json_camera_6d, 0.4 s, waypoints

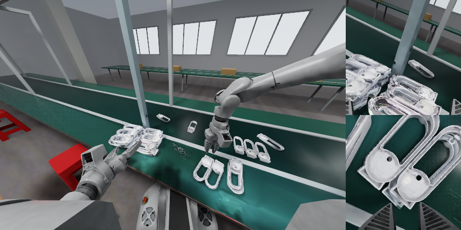R 226 219 586, 0 84 55, -100 4 -5, 32. L -228 158 499, 2 -22 98, 95 -31 -9, 119. Base. Camera 611, 0 -84 -55
{"right": {"position": [0.226, 0.219, 0.586], "rotation": [0.066, 0.549, -0.833, -0.998, 0.039, -0.054], "gripper": 0.032}, "left": {"position": [-0.228, 0.158, 0.499], "rotation": [-0.319, -0.926, -0.200, 0.948, -0.308, -0.085], "gripper": 0.119}, "base": [0.000, 0.000, 0.000]}

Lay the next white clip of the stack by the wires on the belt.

{"right": {"position": [0.206, 0.229, 0.579], "rotation": [0.358, 0.513, -0.780, -0.934, 0.193, -0.302], "gripper": 0.034}, "left": {"position": [-0.228, 0.158, 0.499], "rotation": [-0.319, -0.926, -0.201, 0.948, -0.308, -0.085], "gripper": 0.118}, "base": [0.000, 0.000, 0.000]}
